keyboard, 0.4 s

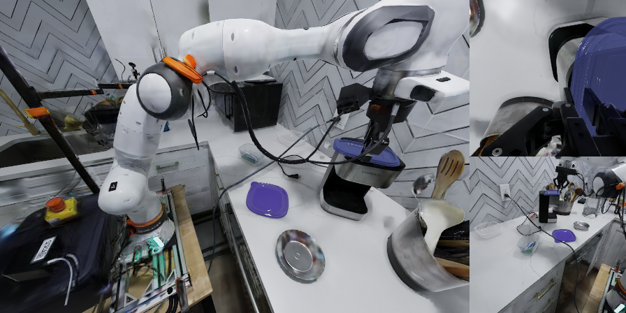R 363 244 343, 12 99 3, 53 -8 84, 18. Camera 515, -1 57 82, 100 2 0

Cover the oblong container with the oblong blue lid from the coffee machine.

> x18
